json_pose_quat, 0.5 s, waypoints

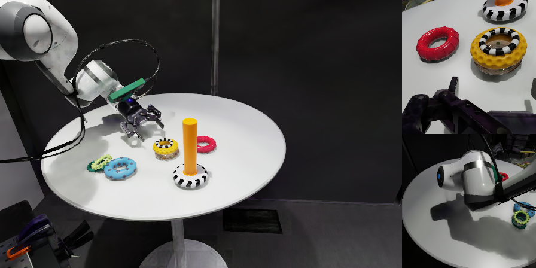R 608 204 46, 13 -86 -49, -97 -2 -23, 88. Camera 186 -479 482, 61 63 -49, 72 -70 -1
{"arm": {"position": [0.608, 0.204, 0.046], "rotation": [0.275, 0.576, -0.643, 0.423], "gripper": 0.088}}

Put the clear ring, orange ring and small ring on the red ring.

{"arm": {"position": [0.588, 0.174, 0.022], "rotation": [0.348, 0.649, -0.530, 0.421]}}
